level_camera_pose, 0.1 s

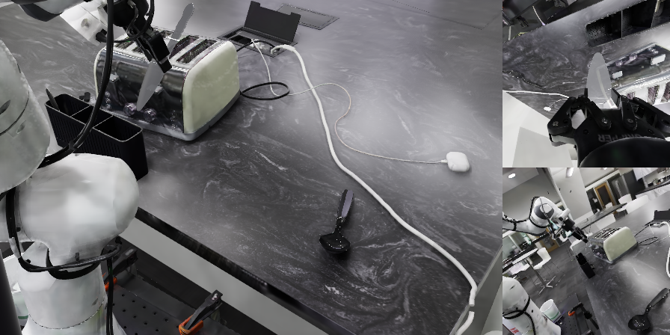R -185 498 1012, 31 93 21, -58 0 82, 57. Camera 738, 0 60 80, 100 0 0
R454624503531593521442500582057

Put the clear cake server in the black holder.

R447624499540586532440498580017
